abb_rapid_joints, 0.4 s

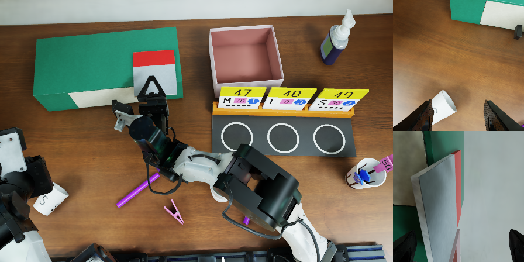R joints 54 129 76 38 51 -78, 436 125 131, 99 4 -15, 15 0 99, 74. L joints 38 52 59 -60 14 18, 212 361 243, 61 17 -77, 28 -96 1, 41. Camera 26 38 897, 35 -2 -93, -4 -100 1
T_ROB_R: MoveAbsJ [54.1,129.2,75.9,38.4,51.0,-78.0], vmax, fine, tool0;
T_ROB_R: g_MoveTo 73.6;
T_ROB_L: MoveAbsJ [37.5,51.6,59.3,-60.4,14.2,18.2], vmax, fine, tool0;
T_ROB_L: g_MoveTo 41.1;

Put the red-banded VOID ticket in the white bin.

T_ROB_R: MoveAbsJ [52.9,130.3,77.5,37.2,49.4,-78.2], vmax, fine, tool0;
T_ROB_R: g_MoveTo 74.3;
T_ROB_L: MoveAbsJ [37.5,51.6,59.2,-60.4,14.2,18.2], vmax, fine, tool0;
T_ROB_L: g_MoveTo 42.3;
